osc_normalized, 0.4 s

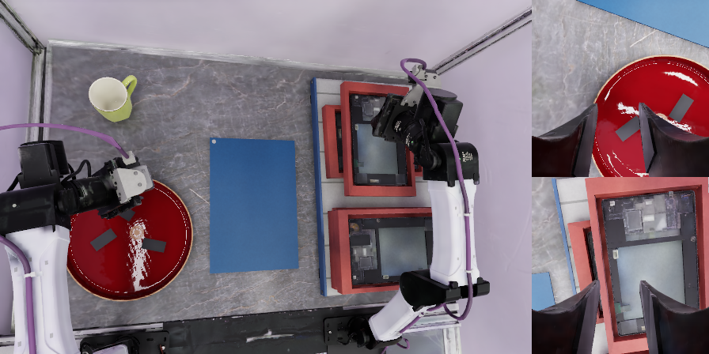R 540 -286 217, 65 -12 -75, -10 -99 6, 39. L 376 276 175, 26 -71 -65, -94 -35 1, 40. Camera 307 171 900, 13 -23 -96, -1 -97 23

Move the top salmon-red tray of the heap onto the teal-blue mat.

[0.024, 0.008, -0.001, -0.007, 0.007, 0.045, 0.05, 0.000, 0.000, 0.000, 0.000, 0.000, 0.000, 0.03]
